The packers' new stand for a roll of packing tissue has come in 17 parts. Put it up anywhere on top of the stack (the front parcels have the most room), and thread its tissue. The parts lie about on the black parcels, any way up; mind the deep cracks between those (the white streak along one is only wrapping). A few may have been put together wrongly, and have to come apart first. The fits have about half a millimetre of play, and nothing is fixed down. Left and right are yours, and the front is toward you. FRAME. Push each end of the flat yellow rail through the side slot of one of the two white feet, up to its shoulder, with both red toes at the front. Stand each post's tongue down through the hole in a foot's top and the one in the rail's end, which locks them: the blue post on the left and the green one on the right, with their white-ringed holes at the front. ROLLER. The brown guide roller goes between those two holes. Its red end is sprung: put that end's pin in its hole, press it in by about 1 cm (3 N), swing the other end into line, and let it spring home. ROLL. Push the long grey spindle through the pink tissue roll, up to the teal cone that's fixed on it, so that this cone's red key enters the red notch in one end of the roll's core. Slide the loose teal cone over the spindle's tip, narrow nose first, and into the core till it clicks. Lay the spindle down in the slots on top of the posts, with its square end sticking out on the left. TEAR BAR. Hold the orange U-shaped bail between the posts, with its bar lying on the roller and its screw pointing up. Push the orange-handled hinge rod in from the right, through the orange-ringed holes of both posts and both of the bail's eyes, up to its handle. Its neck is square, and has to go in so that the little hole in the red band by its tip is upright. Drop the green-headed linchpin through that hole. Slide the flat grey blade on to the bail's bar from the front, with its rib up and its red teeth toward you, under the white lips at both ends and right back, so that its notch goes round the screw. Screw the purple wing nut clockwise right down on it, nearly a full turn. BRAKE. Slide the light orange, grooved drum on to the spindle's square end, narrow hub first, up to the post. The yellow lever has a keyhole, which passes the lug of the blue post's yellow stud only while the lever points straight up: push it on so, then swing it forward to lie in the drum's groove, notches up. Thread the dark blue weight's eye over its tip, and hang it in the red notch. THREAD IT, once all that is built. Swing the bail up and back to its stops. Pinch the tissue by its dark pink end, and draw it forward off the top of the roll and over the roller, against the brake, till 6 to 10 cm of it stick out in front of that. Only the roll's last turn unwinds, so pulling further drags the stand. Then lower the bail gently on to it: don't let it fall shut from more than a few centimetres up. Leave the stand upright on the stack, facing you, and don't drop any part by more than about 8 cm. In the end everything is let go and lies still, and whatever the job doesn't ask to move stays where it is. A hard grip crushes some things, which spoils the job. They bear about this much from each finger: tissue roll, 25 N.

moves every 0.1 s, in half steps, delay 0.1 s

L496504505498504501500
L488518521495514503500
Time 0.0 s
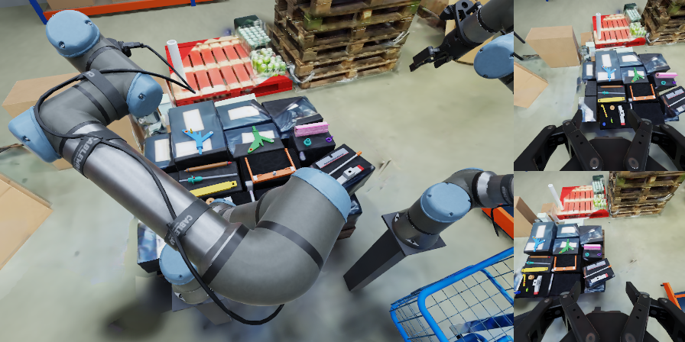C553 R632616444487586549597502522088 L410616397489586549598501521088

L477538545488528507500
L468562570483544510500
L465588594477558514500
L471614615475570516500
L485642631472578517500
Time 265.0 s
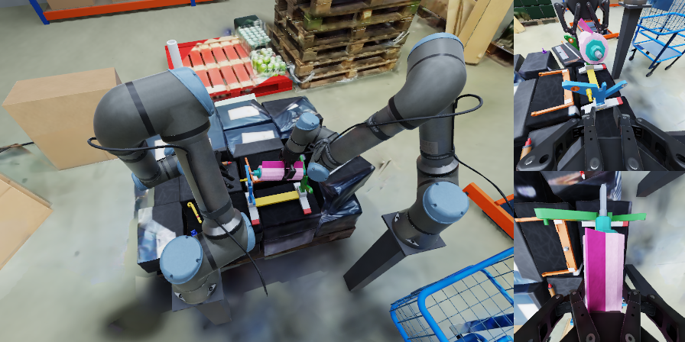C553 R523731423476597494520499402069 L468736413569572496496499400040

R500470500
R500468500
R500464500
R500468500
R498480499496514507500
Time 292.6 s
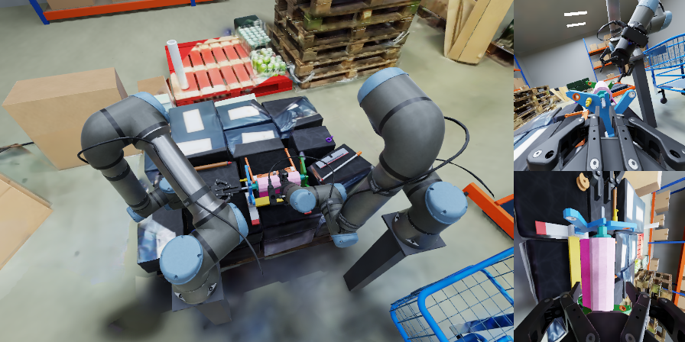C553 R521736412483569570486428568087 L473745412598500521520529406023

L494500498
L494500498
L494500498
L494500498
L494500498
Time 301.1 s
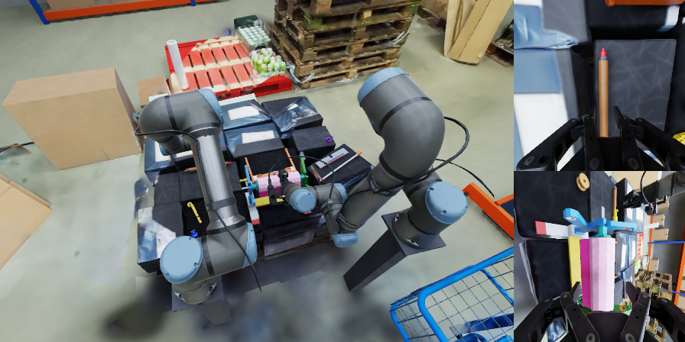C553 R521736412483569570486428568087 L425774477501600500521500402040

L501522498
L500522500499500502500
L500520500
L500518500
L500516500
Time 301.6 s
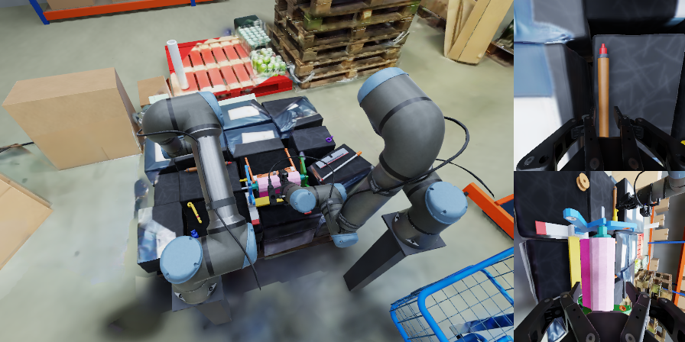C553 R521736412483569570486428568087 L425779477500600500521500402040

L500514500
L500512500
L500510500
L500510500
L500510500
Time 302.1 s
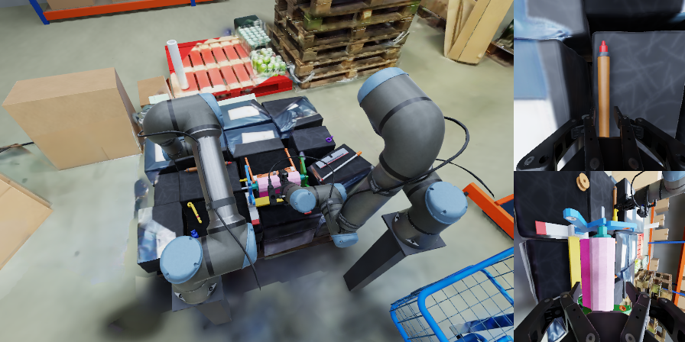C553 R521736412483569570486428568087 L425782477500600500521500402040

L501510498
L501510498
L501510498
L501512496
L504506495
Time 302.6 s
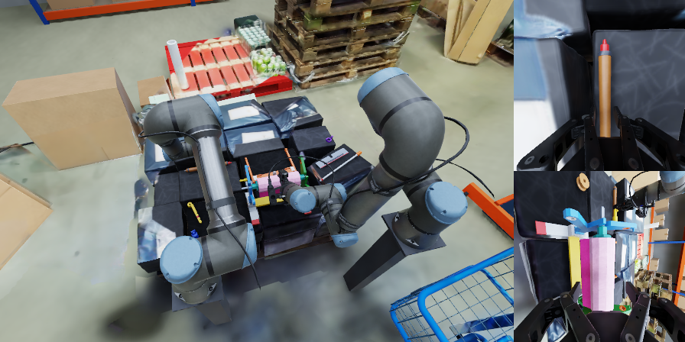C553 R521736412483569570486428568087 L425784477500600500521500402040

L504510495
L505500491
L504504495
L502504494
L501506496
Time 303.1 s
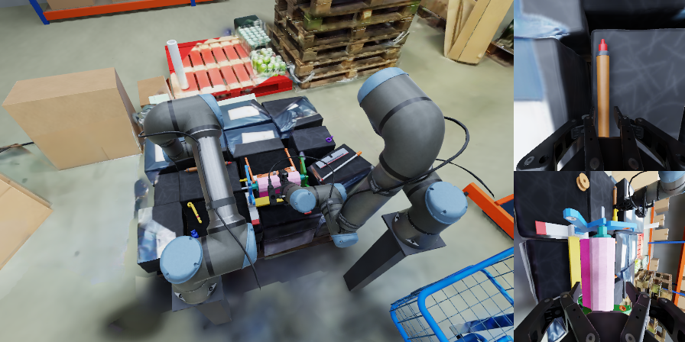C553 R521736412483569570486428568087 L425784477500600500521500402040

L501506498
L500506500
L500506500
L500506500
hold
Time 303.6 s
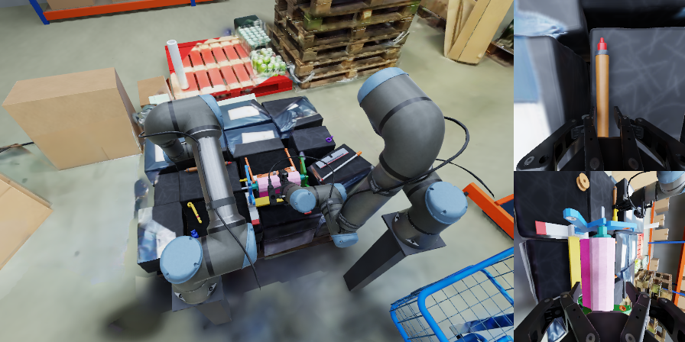C553 R521736412483569570486428568087 L425786476500600500521500402040

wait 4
L499502502
L499504502
L499506502
L499506502
L499506502
